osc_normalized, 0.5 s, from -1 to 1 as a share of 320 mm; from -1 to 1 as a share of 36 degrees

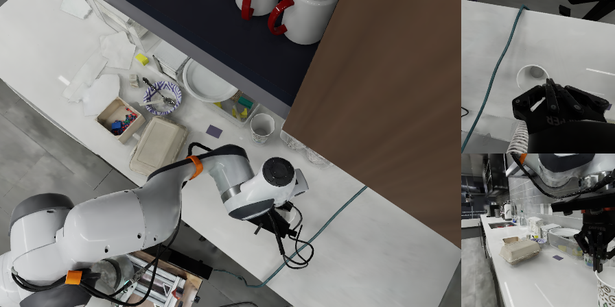R 428 -415 159, -5 -10 -99, 6 99 -10, 5. Camera 270 -346 1125, 26 11 -96, 39 -92 0

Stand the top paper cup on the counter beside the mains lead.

[0.001, 0.000, -0.083, -0.005, -0.002, 0.005, 1.00]
